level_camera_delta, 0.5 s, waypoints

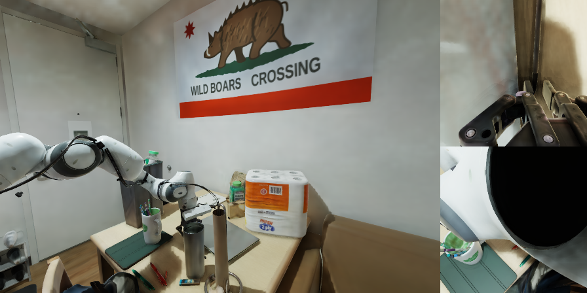R -156 561 815, 7 99 -10, -81 0 -59, 22. Camera 575, 0 11 99, 100 2 0

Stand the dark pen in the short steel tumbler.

R504500496500500500478
